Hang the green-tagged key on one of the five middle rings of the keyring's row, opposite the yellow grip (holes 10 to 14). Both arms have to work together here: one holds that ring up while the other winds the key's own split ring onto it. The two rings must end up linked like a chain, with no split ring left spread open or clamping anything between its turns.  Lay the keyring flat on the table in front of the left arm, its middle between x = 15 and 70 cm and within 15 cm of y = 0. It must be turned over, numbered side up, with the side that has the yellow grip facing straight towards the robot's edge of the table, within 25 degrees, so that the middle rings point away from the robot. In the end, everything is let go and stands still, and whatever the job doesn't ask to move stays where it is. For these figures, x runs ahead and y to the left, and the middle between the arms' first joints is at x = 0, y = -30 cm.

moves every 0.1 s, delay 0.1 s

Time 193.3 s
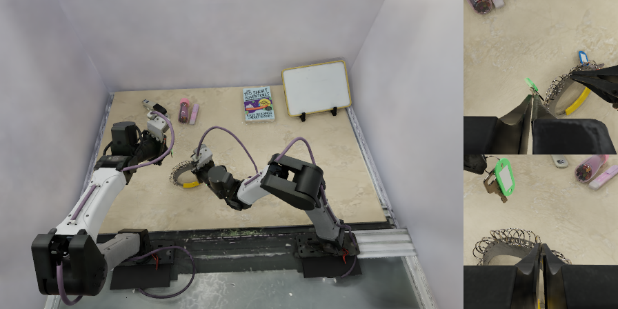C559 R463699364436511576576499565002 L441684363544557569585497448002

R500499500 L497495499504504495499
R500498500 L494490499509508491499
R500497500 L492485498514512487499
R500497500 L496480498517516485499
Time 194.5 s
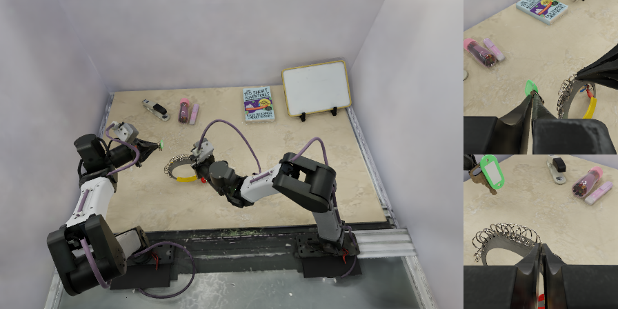C559 R464687364435506576576501565002 L435673364573514567568499427002

R511503496498501495499 L506500497498503497499
R510503496498501495499 L505503497496502497499
R510506496498501495499 L504504497496501497499
R510506496498501495499 L503504498496501498499
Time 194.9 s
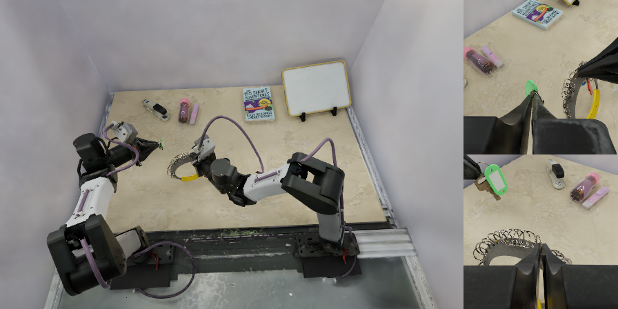C559 R465684363435506576576501565002 L435672364574512566566499425002

R509507496498501495499 L502504499497501499499
R509505496498501496499 L501503500
R509505496498501496499 L500502500
R509505496498501496499
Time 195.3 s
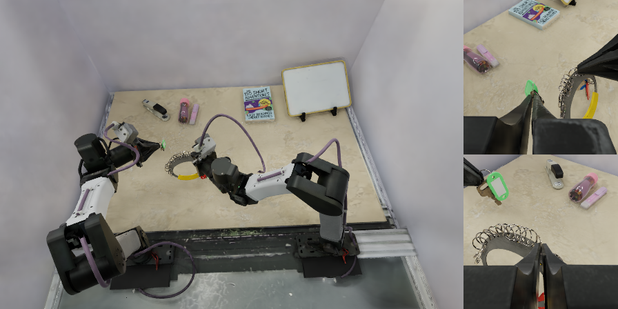C559 R466682363435507576576500565002 L436673363575513565566496425002

R509504496498501496499
R508507497498501496499
R507510497498501496499 L499498501
R507513497498501495499 L499497502
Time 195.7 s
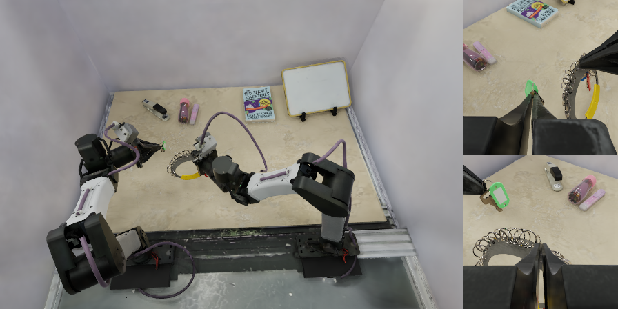C559 R466679363435507576576500565002 L436674363575513564566494425002

R506514497498501495499 L499497502
R506513498498501496499 L499496502
R506512498498501496499 L499496502
R505510498499501497499 L499497502
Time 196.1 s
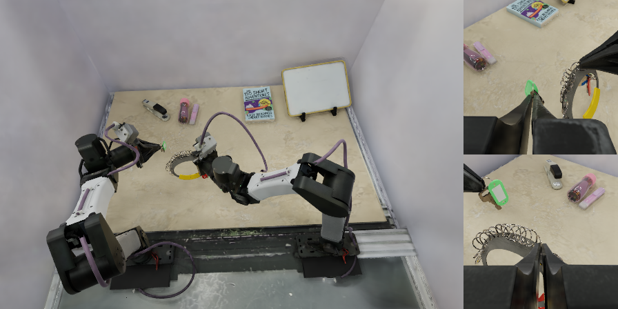C559 R467681362436509576576499565002 L436674363575513564565495425002

R504507498 L499498501
R502502499
hold
R499498500
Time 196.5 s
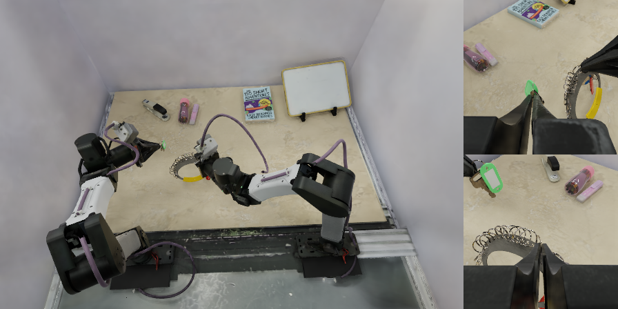C559 R468683362437511577577498564002 L436673363575513564565495425002

R499498499
R499498500
R499498500
R499498500
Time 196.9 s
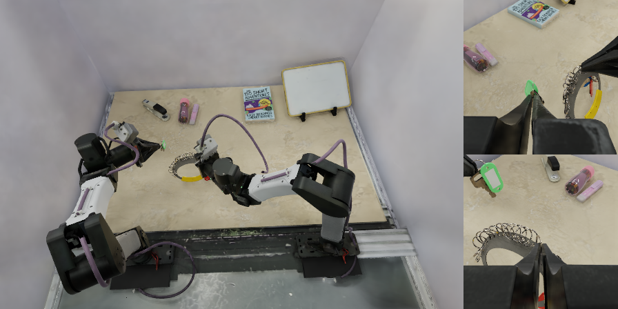C559 R468683362437511577577498564002 L436673363575513564565496425002

R499498500
R499498500
R499498500
R499498500
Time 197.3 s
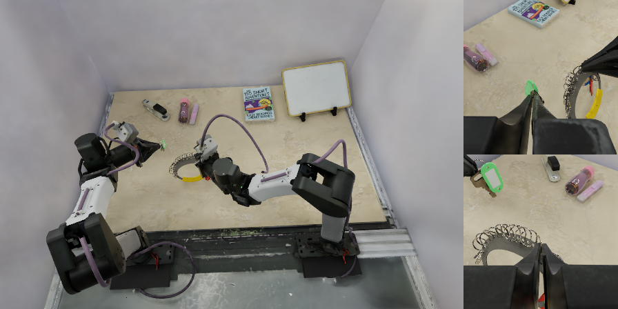C559 R468683362437511577577498564002 L436673363575513564565496425002

R499498500
R499498500
R499498500
hold
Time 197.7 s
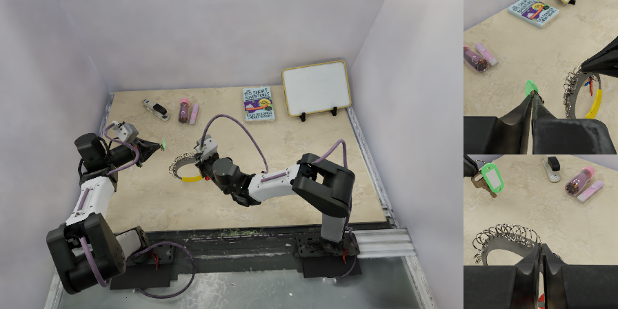C559 R468683362436511576577498564002 L436673363575513564565496425002

hold
hold
hold
hold
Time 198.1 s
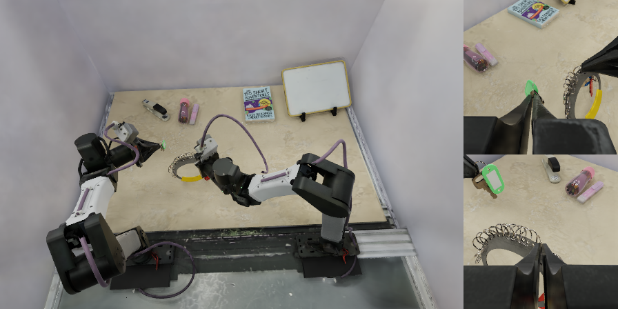C559 R468683362436510576577498564002 L436673363575513564565496425002

hold
hold
hold
hold
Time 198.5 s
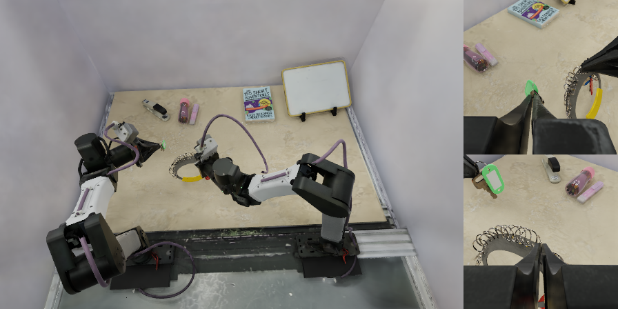C559 R468683362436510576577498564002 L436673363575513564565496425002

hold
hold
hold
hold
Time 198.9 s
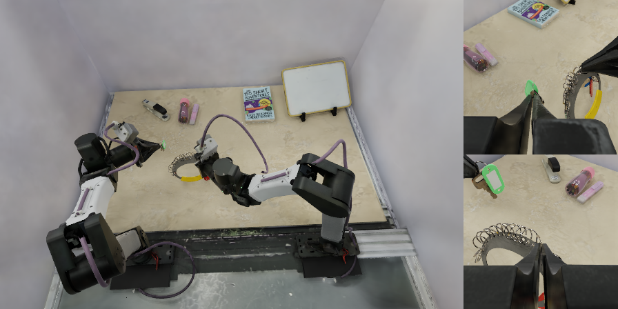C559 R468683362436510576577498564002 L436673363575513564565496425002

hold
hold
hold
hold
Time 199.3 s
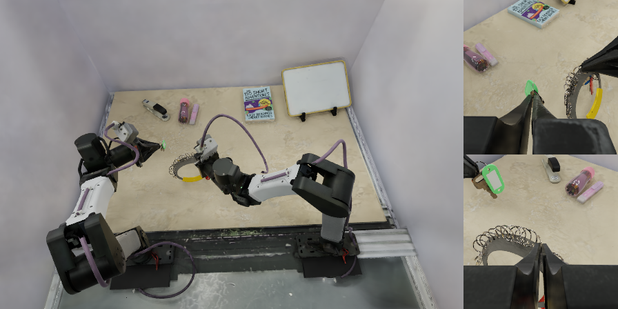C559 R468683362436510576577498564002 L436673363575513564565496425002

hold
hold
hold
hold
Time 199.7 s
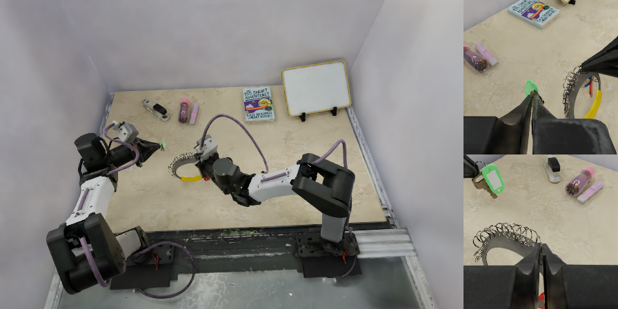C559 R468683362436510576577498564002 L436673363575513564565496425002

hold
hold
hold
hold
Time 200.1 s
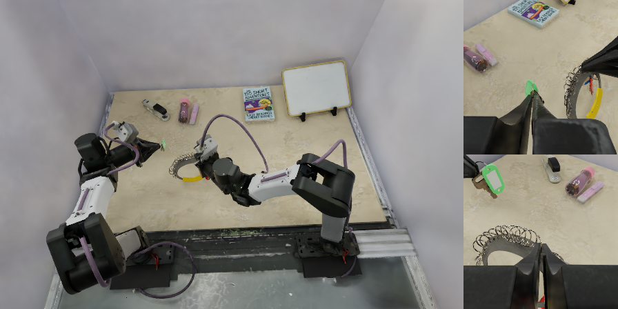C559 R468683362436510576577498564002 L436673363575513564565496424002

hold
hold
hold
hold
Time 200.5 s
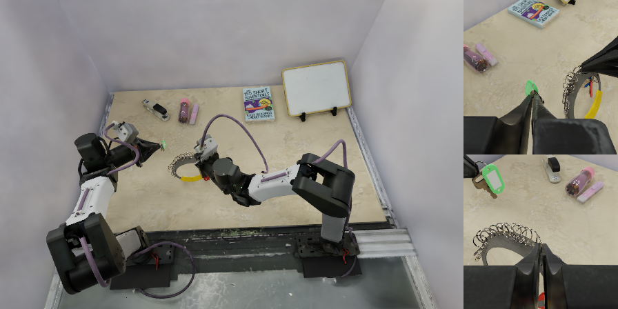C559 R468683362436510576577498564002 L436673363575513564565496424002

hold
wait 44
R502500501 L501500501
R502500501499499500499 L502499502
R504500502 L504499503501500500499
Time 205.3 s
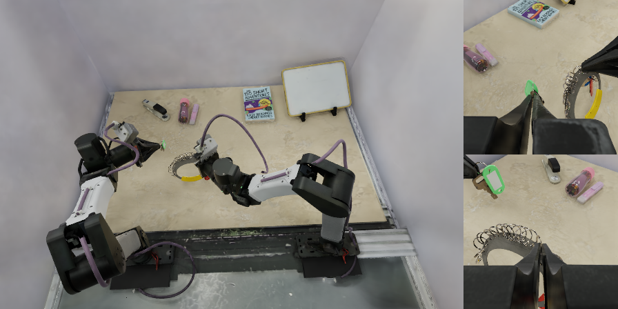C559 R468683362436510577577499564002 L436673363575513565565496424002

R506499502499498500499 L505498504501501500499
R508499502499497501499 L507498505502501500499
R510499503498496501499 L507498507502501500499
R515502504498495501499 L510497509503501500499
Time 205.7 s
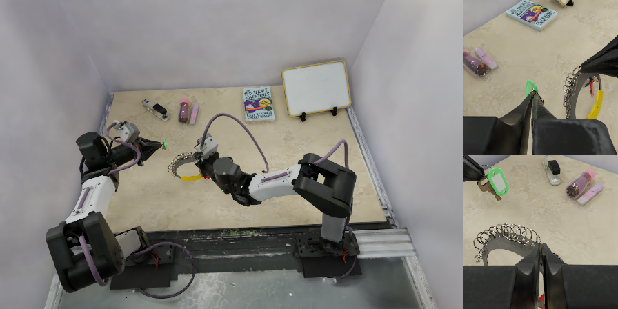C559 R468680363436509576576500564002 L438672364577512563563498423002

R518505504497494500499 L511497511503501500499
R521508503496493500499 L514496514504501500499
R522506502495491501499 L516495516505501500499
R524506502494490502499 L519493518507501500499
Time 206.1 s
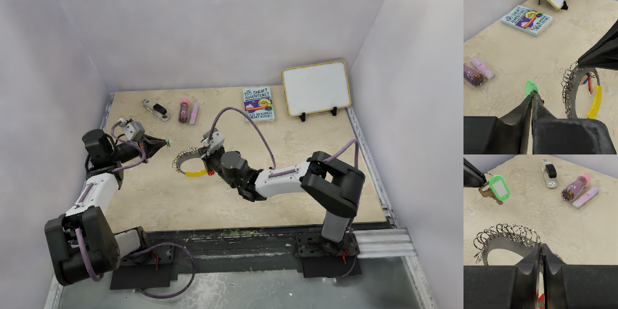C559 R473679366434508574575501567002 L443672367580509559559501419002

R526506502493489503499 L522490520509502501499
R528507503493487503499 L525488523511502501499
R530509502492486502499 L527487524513502501499
R531509501491484502499 L531489525514503501499
